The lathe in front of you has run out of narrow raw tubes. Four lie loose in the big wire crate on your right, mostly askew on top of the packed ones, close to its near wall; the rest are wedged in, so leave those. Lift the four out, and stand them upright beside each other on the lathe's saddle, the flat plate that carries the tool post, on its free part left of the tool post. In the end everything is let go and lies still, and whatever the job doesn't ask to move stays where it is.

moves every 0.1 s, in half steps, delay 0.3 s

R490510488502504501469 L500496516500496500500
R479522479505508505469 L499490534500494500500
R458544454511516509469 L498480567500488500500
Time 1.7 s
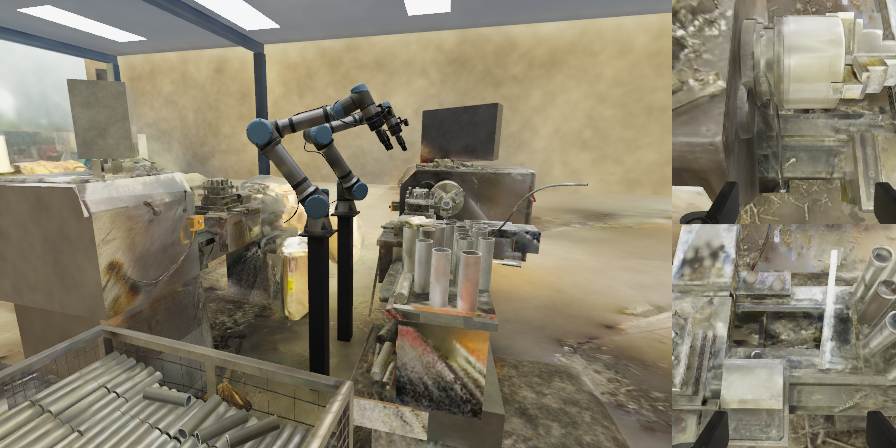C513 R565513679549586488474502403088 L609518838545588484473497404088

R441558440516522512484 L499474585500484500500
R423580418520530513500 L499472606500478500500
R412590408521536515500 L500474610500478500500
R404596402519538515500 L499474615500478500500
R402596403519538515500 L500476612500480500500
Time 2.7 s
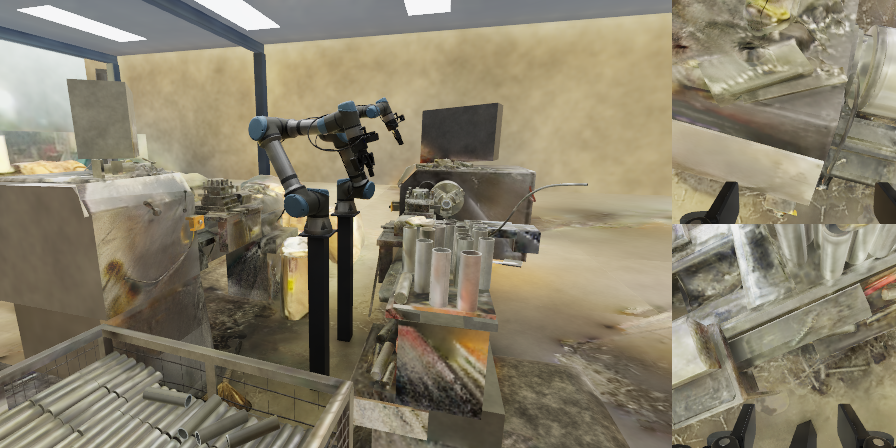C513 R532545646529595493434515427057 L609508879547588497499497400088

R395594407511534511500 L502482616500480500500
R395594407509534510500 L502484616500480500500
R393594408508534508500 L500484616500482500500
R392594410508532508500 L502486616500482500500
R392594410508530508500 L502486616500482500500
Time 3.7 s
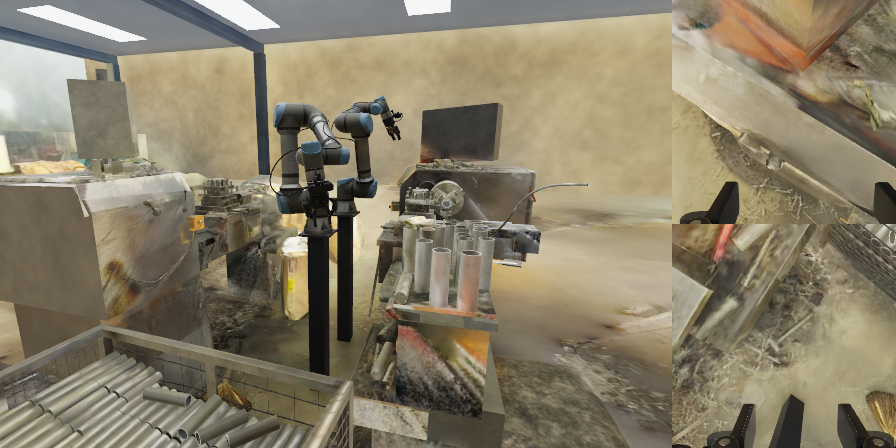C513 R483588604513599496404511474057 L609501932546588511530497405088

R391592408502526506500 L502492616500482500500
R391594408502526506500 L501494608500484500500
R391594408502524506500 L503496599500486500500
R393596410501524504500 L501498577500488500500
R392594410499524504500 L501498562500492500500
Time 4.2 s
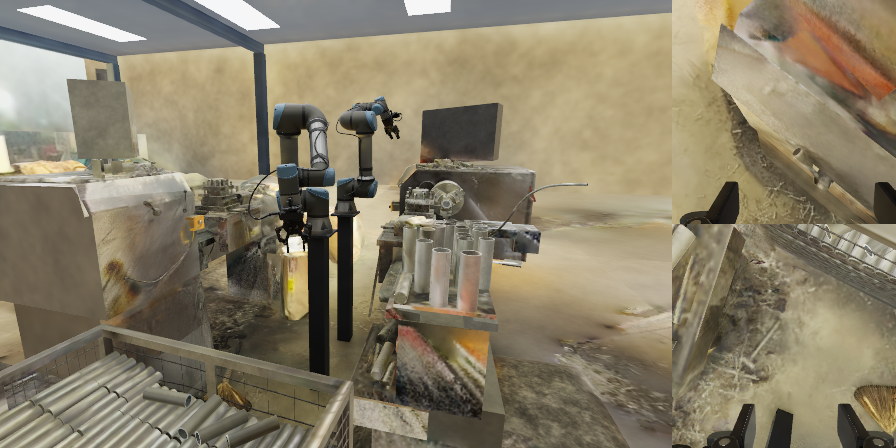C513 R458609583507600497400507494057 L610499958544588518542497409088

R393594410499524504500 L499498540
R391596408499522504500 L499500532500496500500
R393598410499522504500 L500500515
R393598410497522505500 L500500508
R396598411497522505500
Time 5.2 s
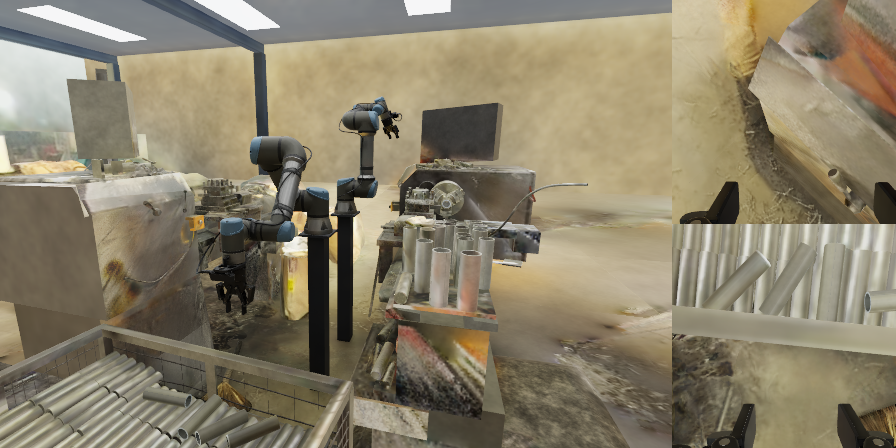C513 R412650542499600493404500527057 L610499972543588520548497413088

R476554482
R488542493
R498522501
R500512500
hold
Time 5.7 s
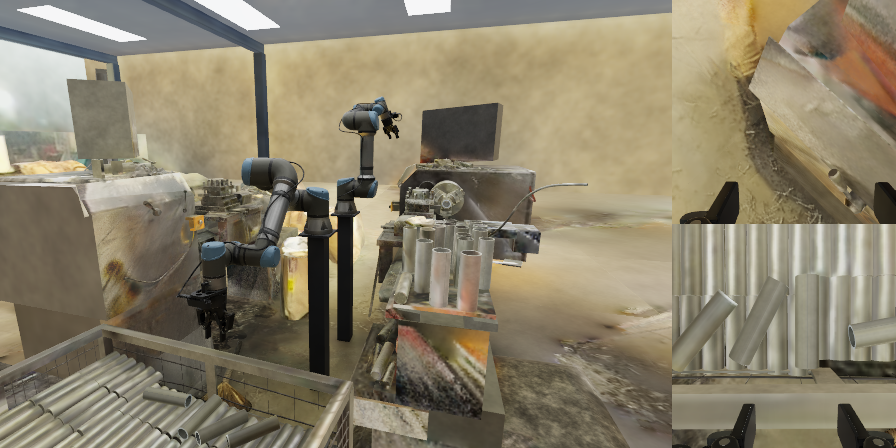C513 R399667531496599491407500536057 L610499972543588520548497413088

hold
R493516490
R486532479
R473568464501502504500
R467594455504502505500
R462634453506502507500
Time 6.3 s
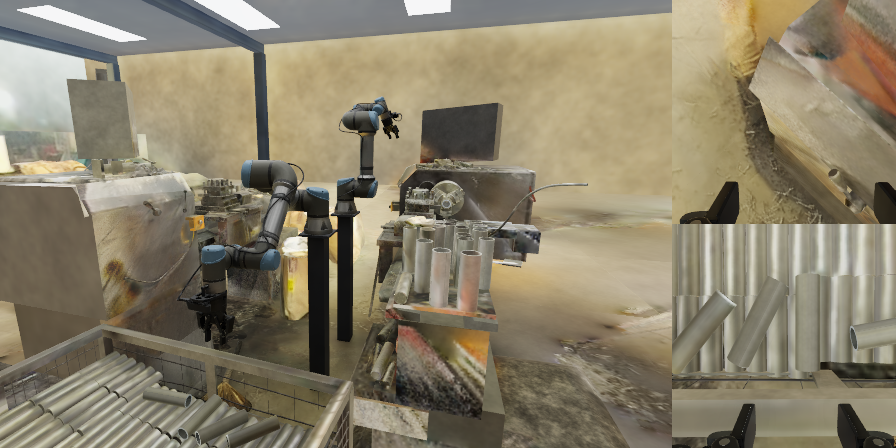C513 R398670530496599490407500536057 L610499972543588520548497413088

R461654457508500506500
R466654474507498509500
R472638483506498507500
R482608497504498505500
R489586499
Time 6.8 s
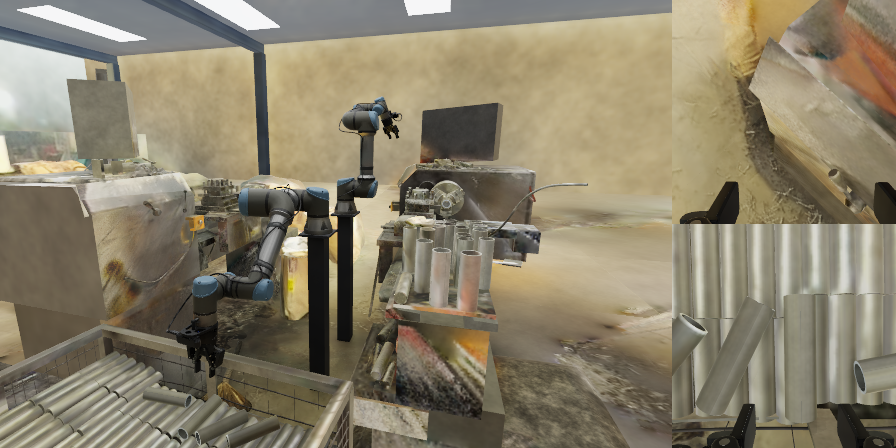C513 R390699519491599494407494537057 L610499972543588520548497413088

R493556504501498504500
R494540502
R497520505
R502510501
hold
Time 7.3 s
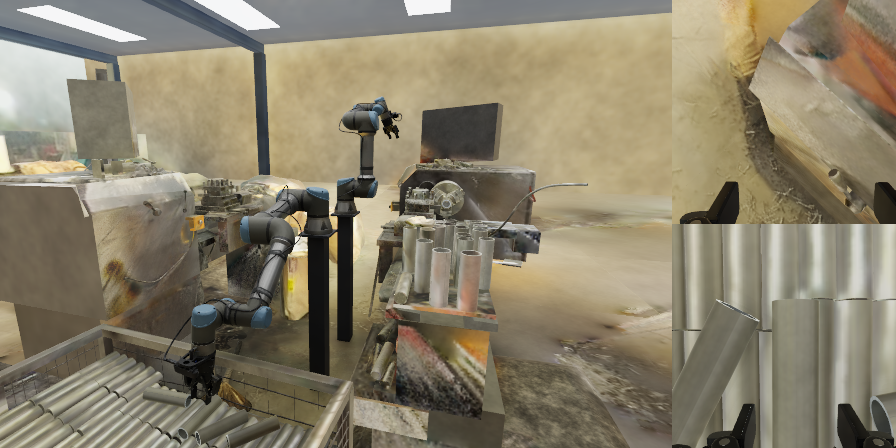C513 R387716518487599495407490536057 L610499972543588520548497413088

R501498498
hold
hold
hold
hold
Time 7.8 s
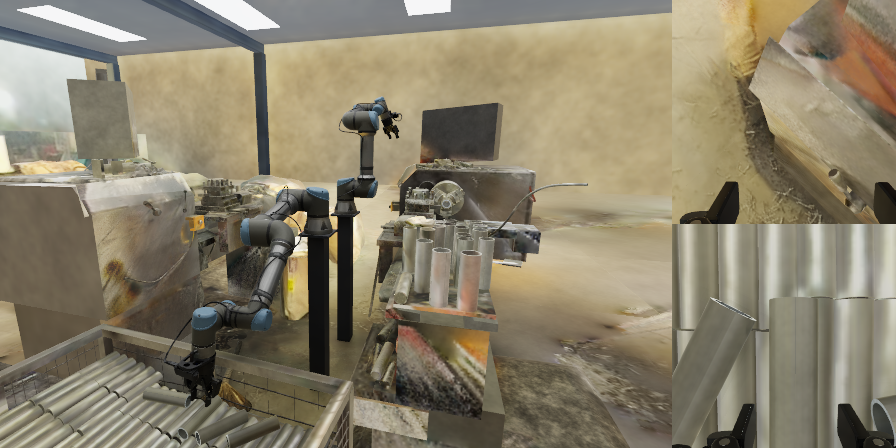C513 R387718519487599496407490535057 L610499972543588520548497413088

R498516501
R497536503499500502500
R495560505
R494568510497500505500
R495558505495500504500
R495548504492500502500
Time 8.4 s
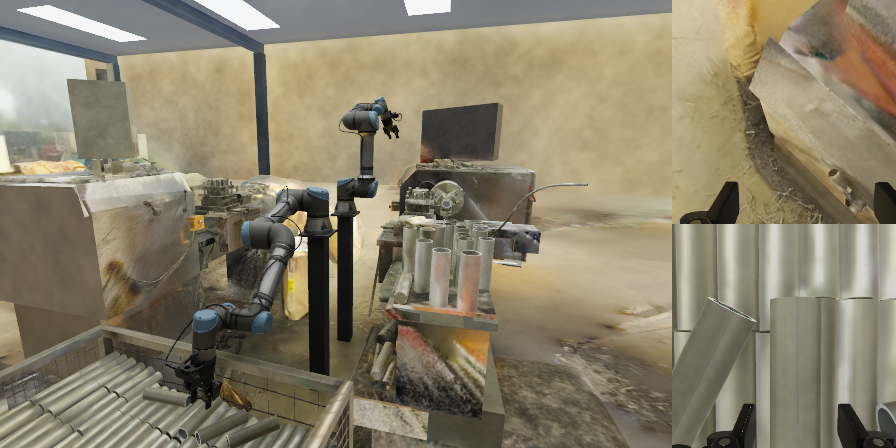C513 R387721519487599495407489535057 L610499972543588520548497413088

R496534499
R496526501496500501500
R497514505
R497508505
hold
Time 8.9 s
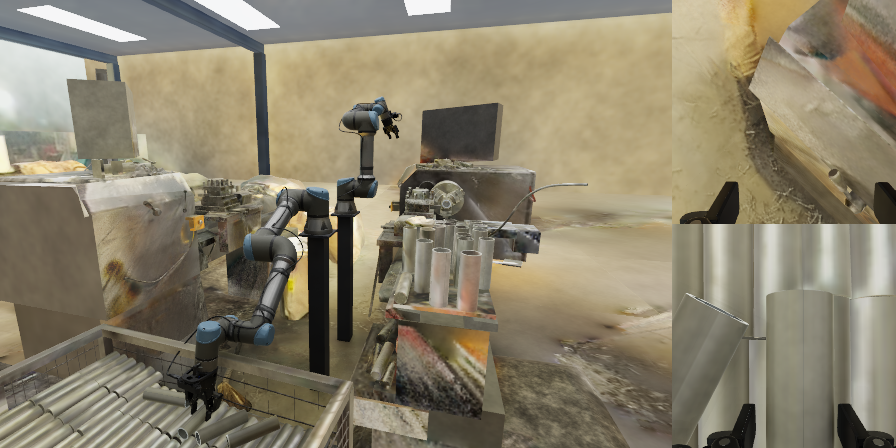C513 R386731518485598490407489536057 L610499972543588520548497413088

R498496499
R499504504
R499502502
R499496496
hold
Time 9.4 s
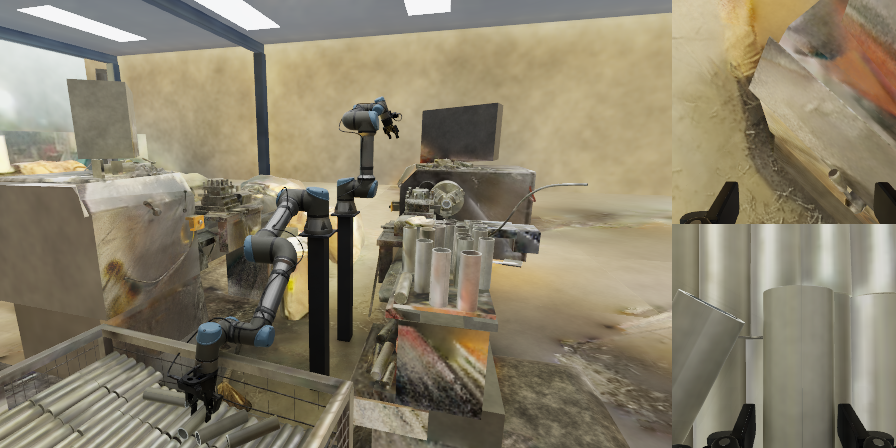C513 R386733519484598490407489536057 L610499972543588520548497413088

R499504504
R501504502
hold
hold
hold
hold
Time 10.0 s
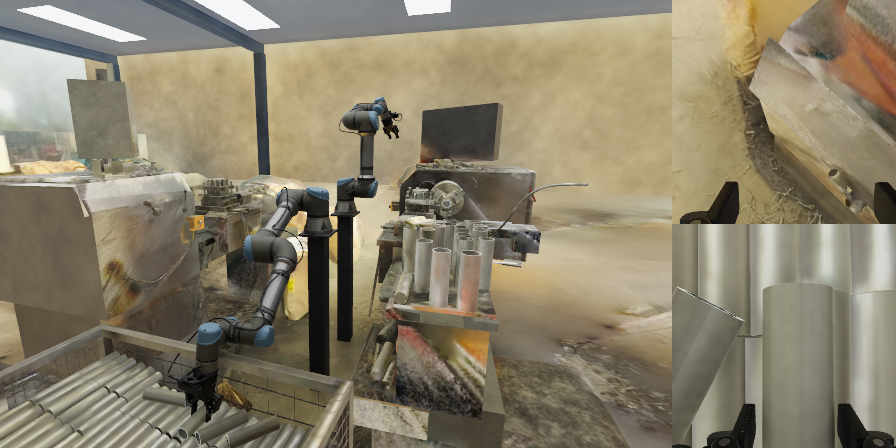C513 R385733519484598490407489536057 L610499972543588520548497413088

hold
R500498500500500500460
R500498500500500500460
R500498500500500500460
R498494494498500499460
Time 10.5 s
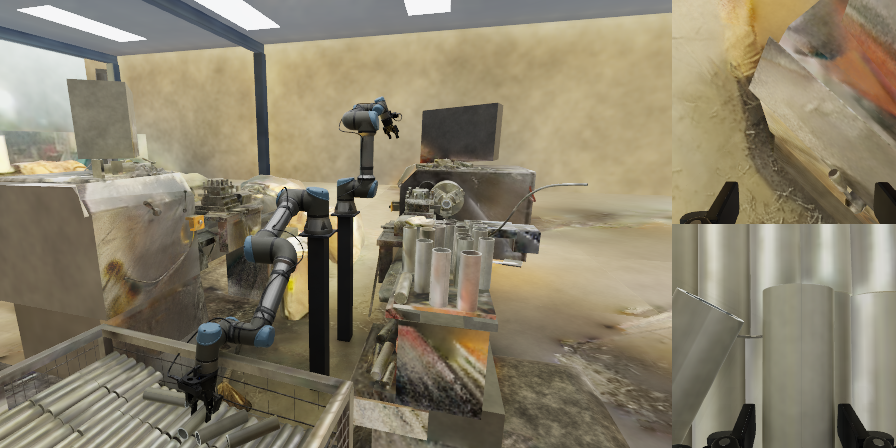C513 R386733519484598490407489536057 L610499972543588520548497413088

R499494496500500500460
R499494496500500500460
hold
R502504501
hold
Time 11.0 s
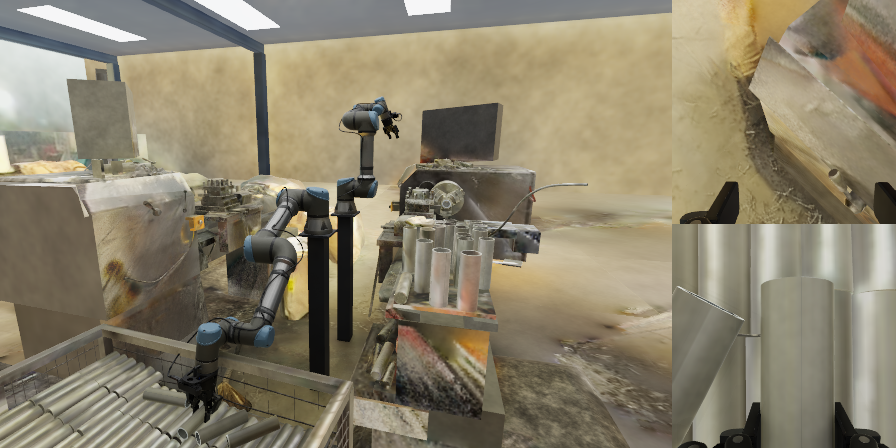C513 R385732519484598490407489536045 L610499972543588520548497413088

hold
R501506504
R501504504
hold
hold
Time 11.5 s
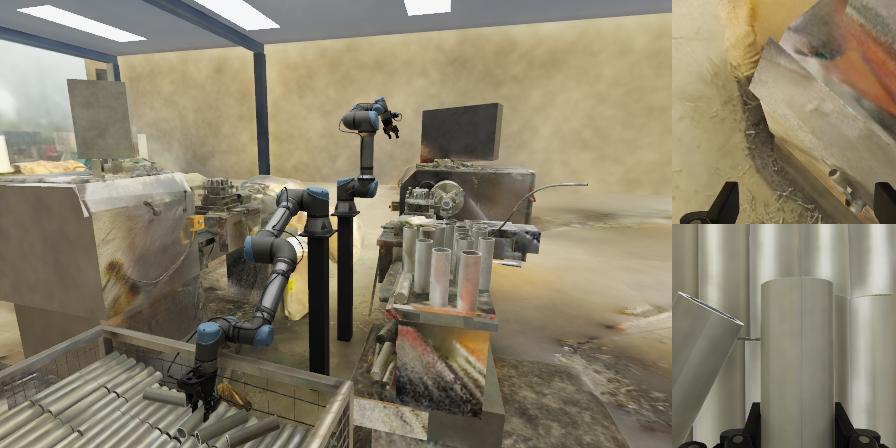C513 R385732519484598490407489536045 L610499972543588520548497413088

R498494494
R499496496
hold
R501506504
hold
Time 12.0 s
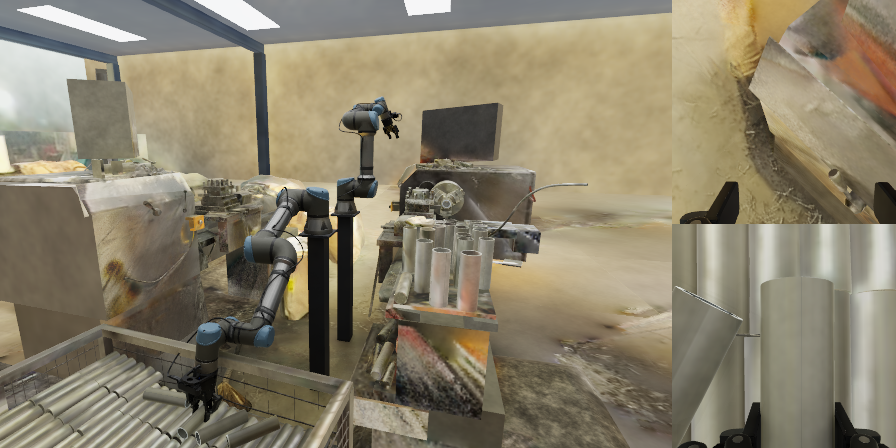C513 R385732518484598490407489536045 L610499972543588520548497413088

hold
hold
hold
hold
R499496496496500501490
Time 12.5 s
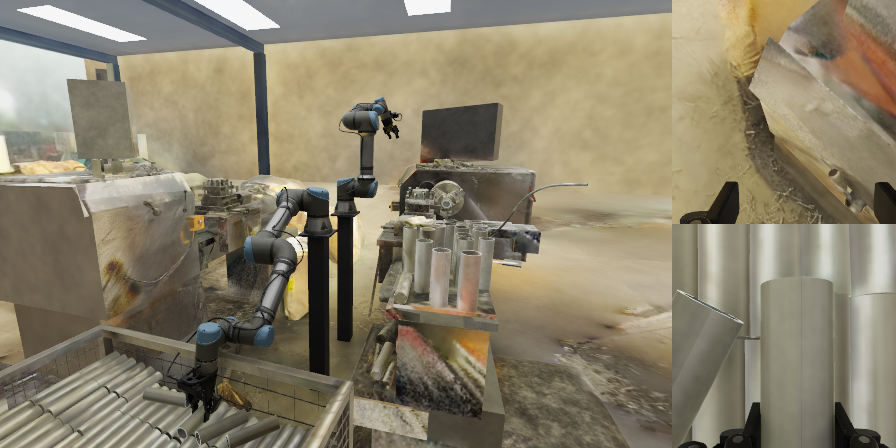C513 R385733519484598491407489536045 L610499972543588520548497413088

R497492490494500502490
R496482487494500502490
R495476483
R499476490
R500474492
R500472494500500500490
R500470492502498499490
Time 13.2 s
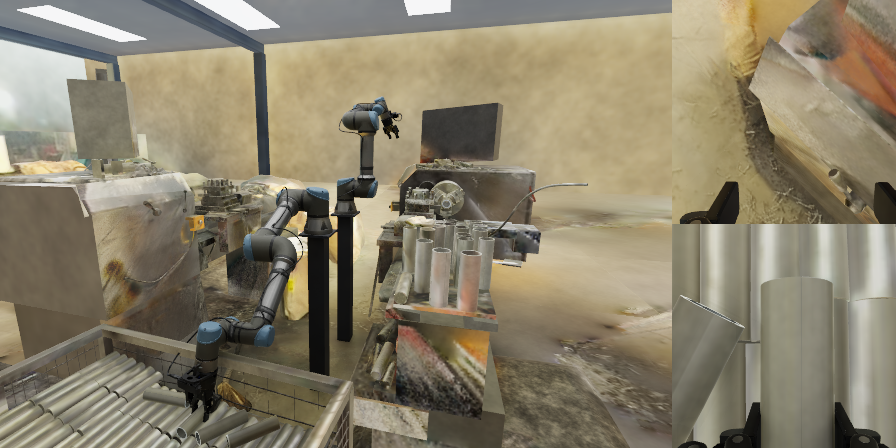C513 R385731518484598488407489536045 L610499972543588520548497413088

R499470490502496499490
R501472487501492502490
R500470485499490504490
R500468484499486504490
R498462480500482506490
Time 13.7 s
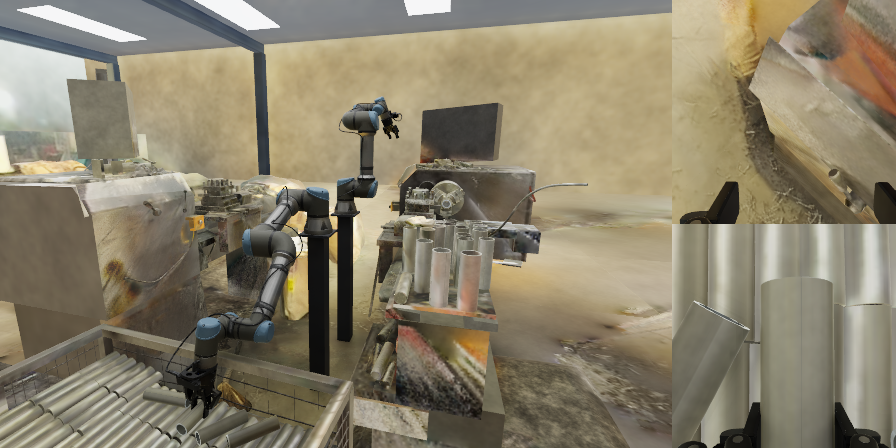C513 R386727517484598489406489534045 L610499972543588520548497413088

R500458477500478506490
R500460479500480508490
R500462484500484506490
R499476488499492504490
R498484492
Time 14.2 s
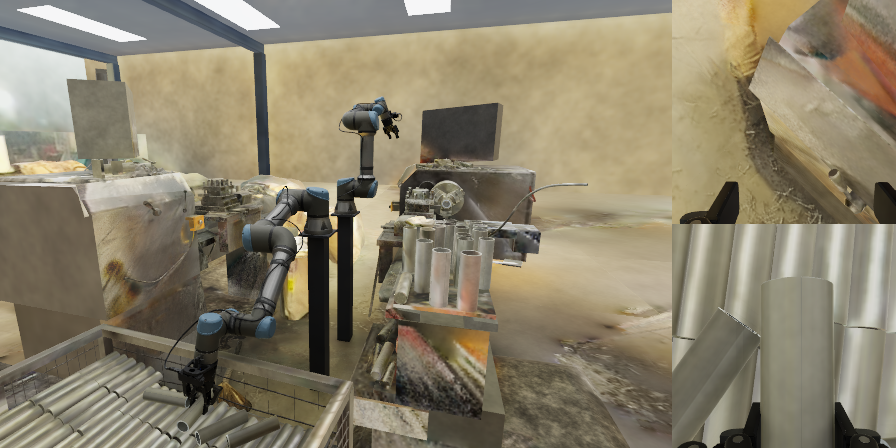C513 R386721514482597487403484520045 L610499972543588520548497413088

R498490492
R499494496
R498492494
R499496498
R499496498
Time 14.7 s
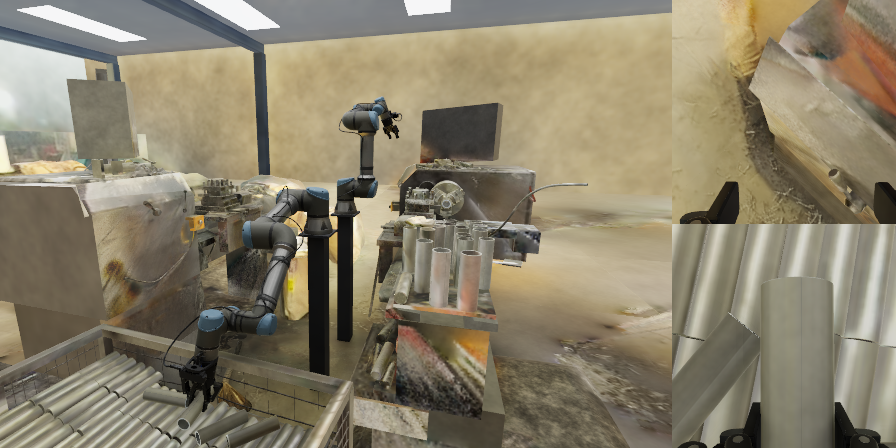C513 R386718513480597486403483516045 L610499972543588520548497413088

R499496498
R499494496
R499496498
hold
hold
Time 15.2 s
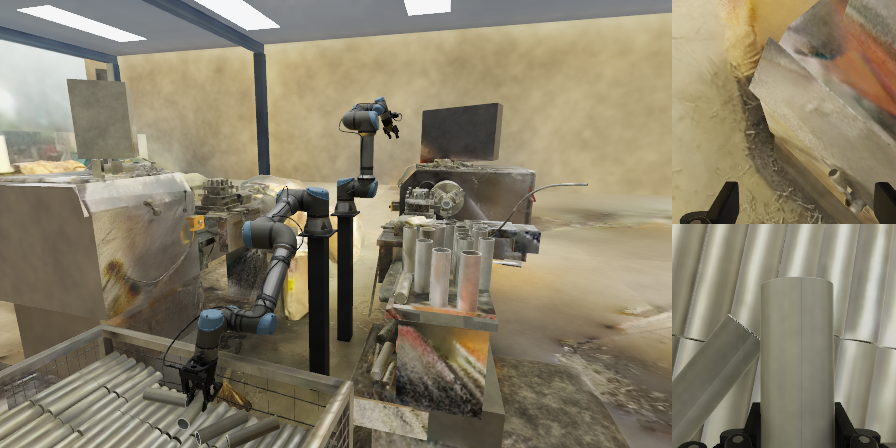C513 R386718513480597486403483516045 L610499972543588520548497413088

hold
hold
R501490496499492502490
R502480491500484506490
R503458482501470512490
R504446478504462515490
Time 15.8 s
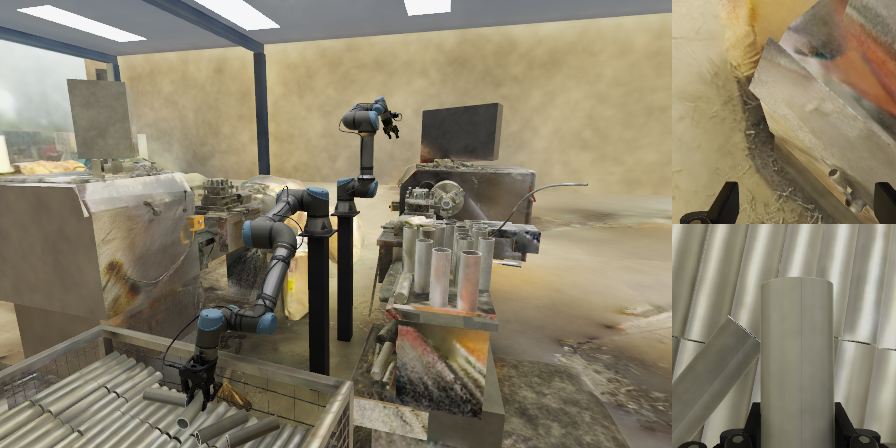C513 R386717513480597486403482516045 L610499972543588520548497413088

R508428475505450519490
R510418476507444523490
R520402484510438526490
R528390490512434528490
R546384516516438527490
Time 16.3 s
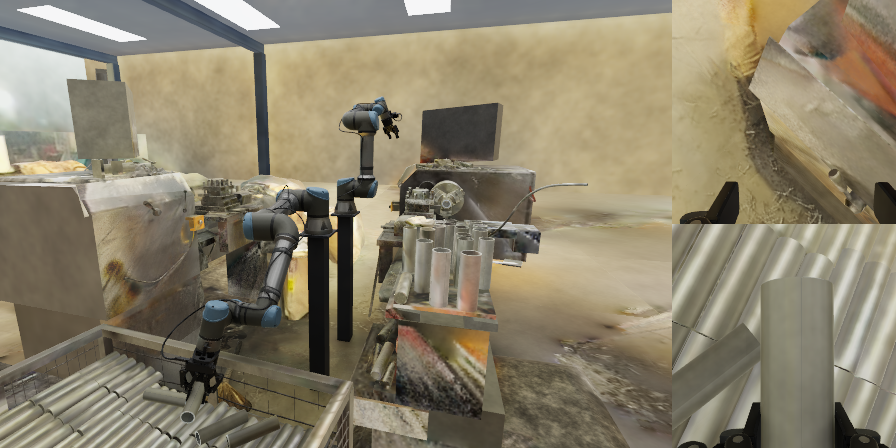C513 R387704508473594481406470483045 L610499972543588520548497413088

R556386536517444524490
R571396567520456519490
R578402584521462515490
R587414602521468509490
R589420610523470506490
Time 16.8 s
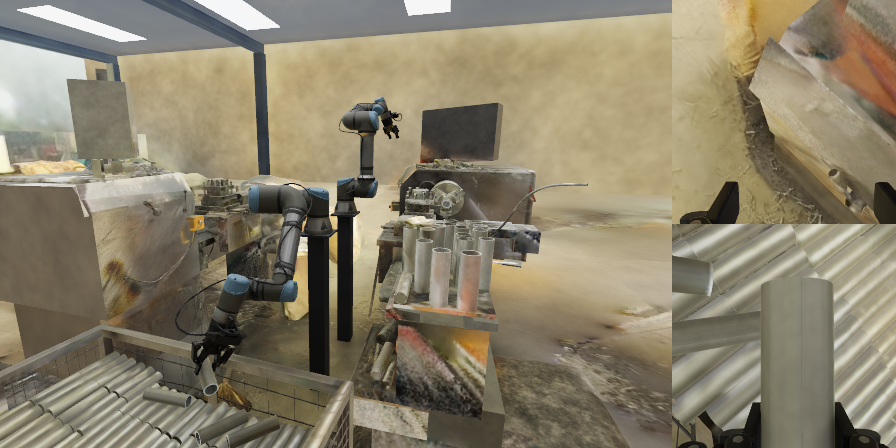C513 R396682512465591478429459443045 L610499972543588520548497413088

R591430616522472504490
R590434620522474504490
R591438624521476502490
R592440626521478502490
R594444627521478500490
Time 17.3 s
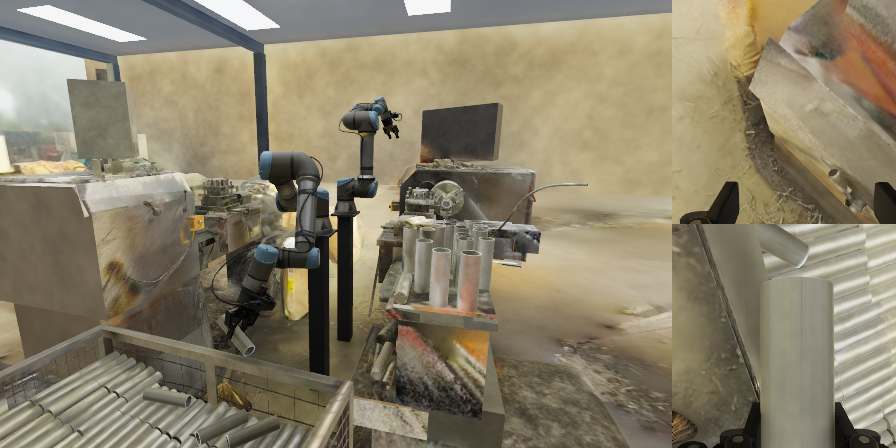C513 R418662539464592486450468419045 L610499972543588520548497413088

R594446627521476500490
R593448630520476498490
R593450632520476498490
R593452632520476498490
R593454632520476498490
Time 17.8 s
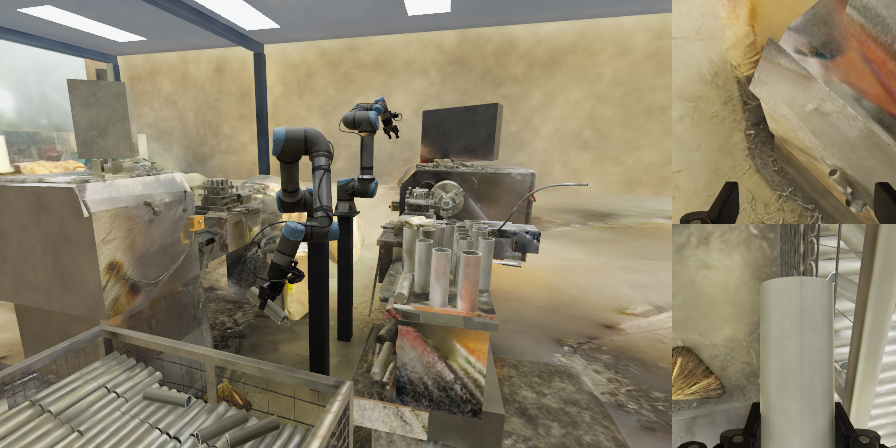C513 R440649568465593495467482407045 L610499972543588520548497413088

R593454632520476498490
R593456632520476497490
R593456632520474497490
R594458634519472495490
R594460634517470495490
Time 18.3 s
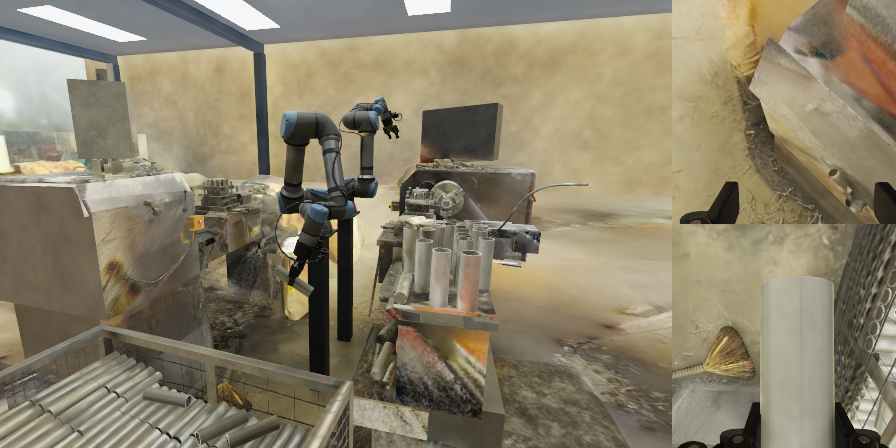C513 R461637599467594503485498401045 L610499972543588520548497413088

R594460634517470495490
R594462634517468495490
R594462634519468493490
R594464634517466493490
R594462634516464491490
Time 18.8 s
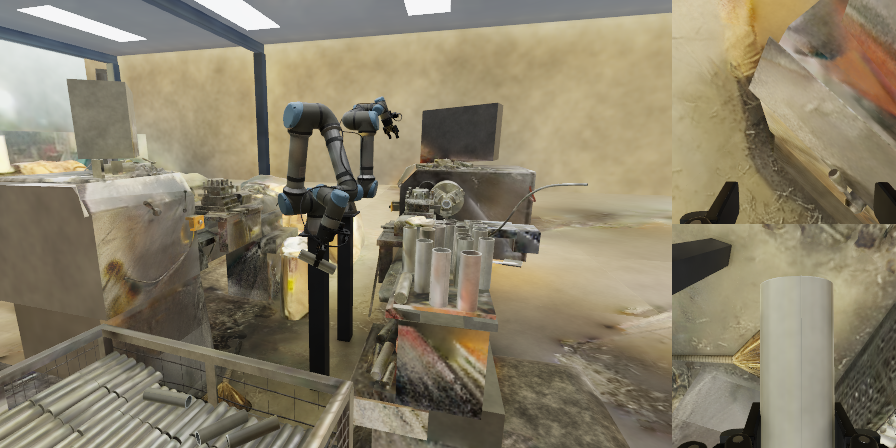C513 R483628629469595509509512401045 L610499972543588520548497413088

R594464634516462491490
R594464636516462489490
R592466636516462489490
R592466636513462488490
R590466637513462486490
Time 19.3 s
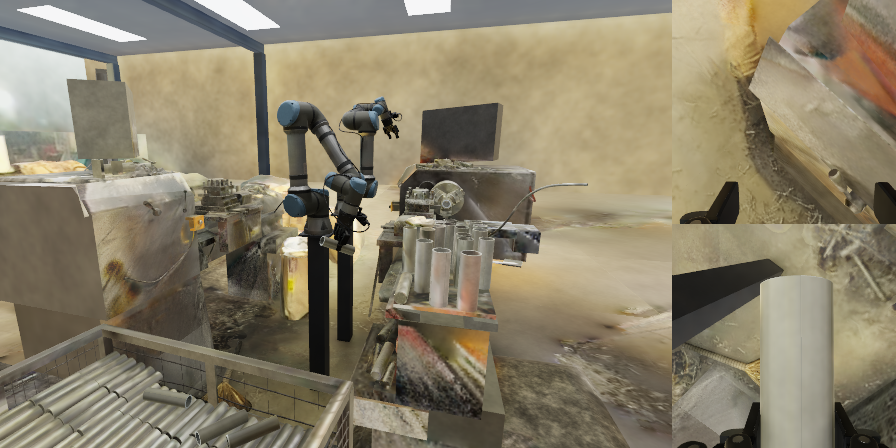C513 R503620657472595512535522409045 L610499972543588520548497413088

R590464637512464482490
R590466637511464480490
R590466637509466479490
R590468637508468475490
R591468639507470473490
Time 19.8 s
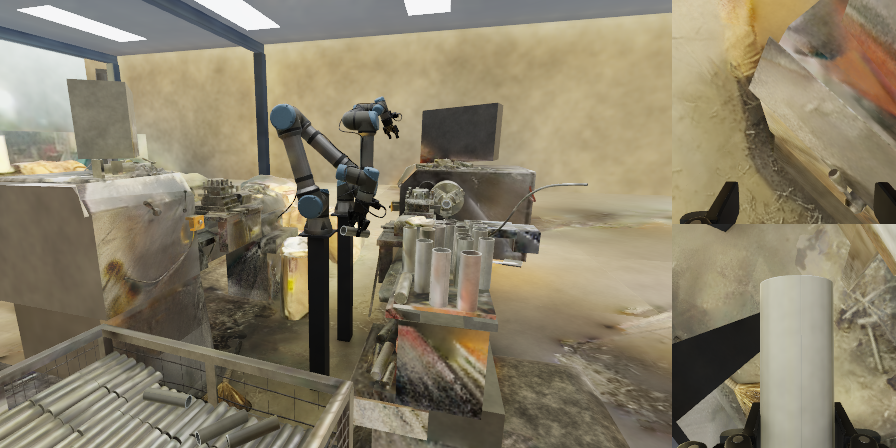C513 R527611691481597515565523428045 L610499972543588520548497413088

R589474639508476471490
R590476641508480471490
R590478641512488468490
R589480639512492468490
R592480640513498465490
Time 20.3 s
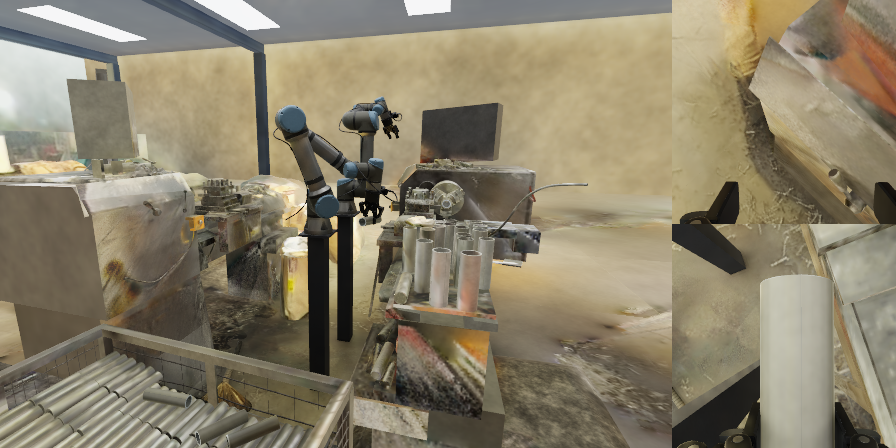C513 R548603723500598518583510446045 L610499972543588520548497413088

R591482639513500465490
R593480640516504460490
R595480639518508460490
R592480636522514454490
R593484630524518452490
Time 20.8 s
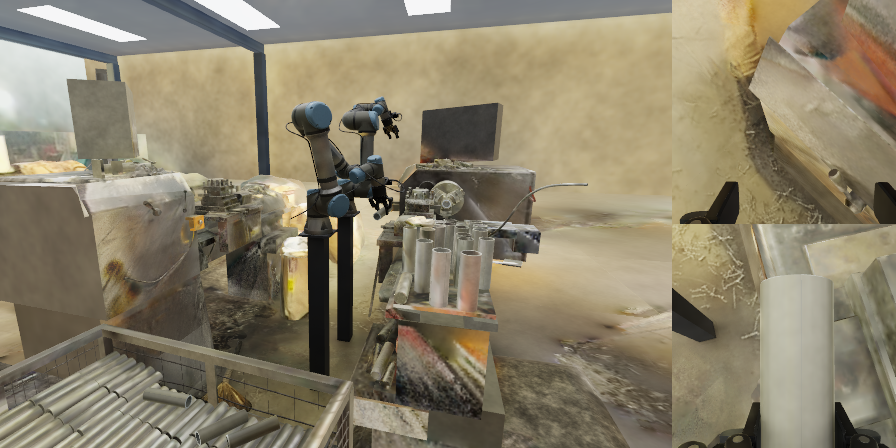C513 R568599752525593528585493448045 L610499972543588520548497413088

R581486612525522449490
R575488595525522449490
R559488571527524449490
R553488556527526449490
R543488534529528448490
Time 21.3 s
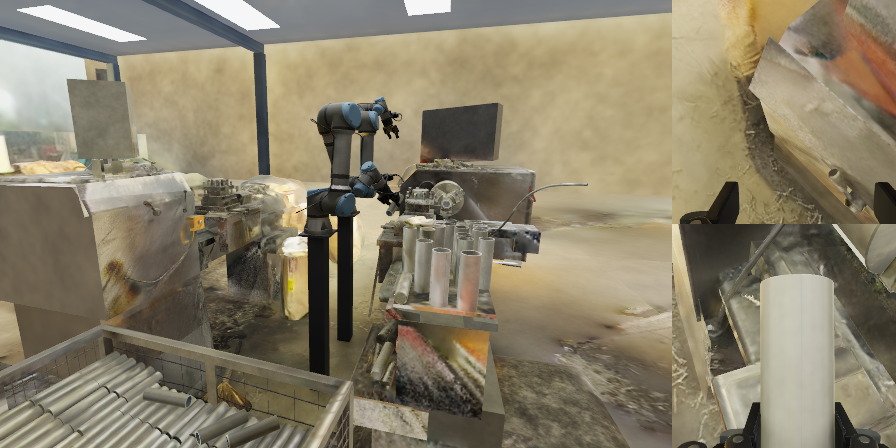C513 R590593784565566538568472433045 L610499972543588520548497413088

R539486522531528448490
R530490504535530447490
R526490495539534445490
R516498483545534452490
R511502480546530458490
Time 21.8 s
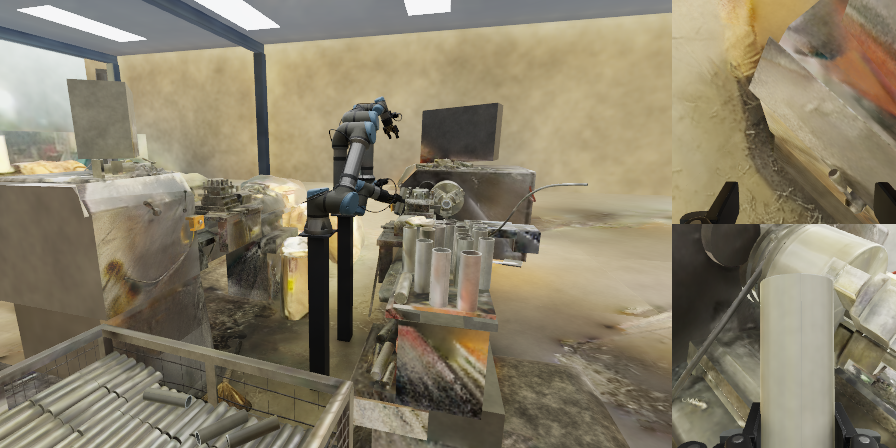C513 R601589792592523531537469413045 L610499972543588520548497413088

R509512481541522468490
R510516483534518474490
R515524487523510485490
R521530492514506492490
R520530497
